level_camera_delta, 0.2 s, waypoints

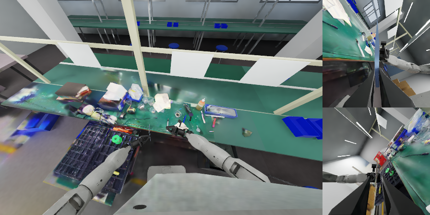R 49 763 297, -95 -22 23, -5 82 58, 28. L -112 796 231, 88 -3 47, 22 -86 -46, 10. Base. Camera 896, -1 83 56, 100 1 0

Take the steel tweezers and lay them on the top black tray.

R501499499500500500501 L487504484490491504490 B500500500
